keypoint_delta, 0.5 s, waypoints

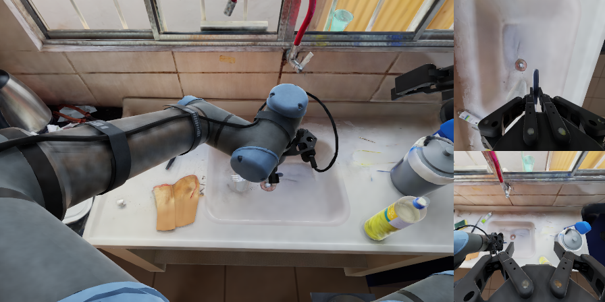R 348 328 327, -2 89 46, 100 1 1, 88. L 115 651 330, 0 100 0, 9 0 -100, 13. Camera 846, 0 85 53, 100 0 0

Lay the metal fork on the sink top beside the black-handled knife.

R358603550516517482505524413 L329504598510501519491501483
